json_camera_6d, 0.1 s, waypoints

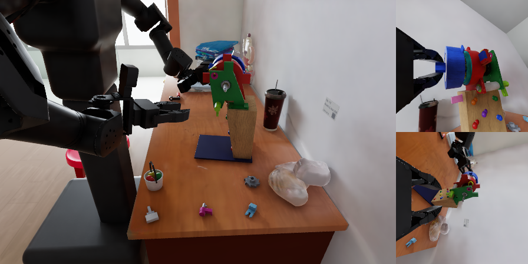R -46 -64 700, 80 -12 59, 58 41 -71, 48. L 118 -255 945, 74 -1 -68, 41 80 43, 30. Camera 552, -1 -86 -51
{"right": {"position": [-0.046, -0.064, 0.700], "rotation": [0.159, -0.905, -0.395, 0.576, 0.410, -0.708], "gripper": 0.048}, "left": {"position": [0.118, -0.255, 0.945], "rotation": [-0.541, 0.594, -0.595, 0.406, 0.804, 0.434], "gripper": 0.030}}

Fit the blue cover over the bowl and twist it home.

{"right": {"position": [-0.046, -0.064, 0.701], "rotation": [0.158, -0.905, -0.396, 0.579, 0.410, -0.705], "gripper": 0.049}, "left": {"position": [0.114, -0.245, 0.934], "rotation": [-0.550, 0.590, -0.591, 0.409, 0.807, 0.426], "gripper": 0.000}}
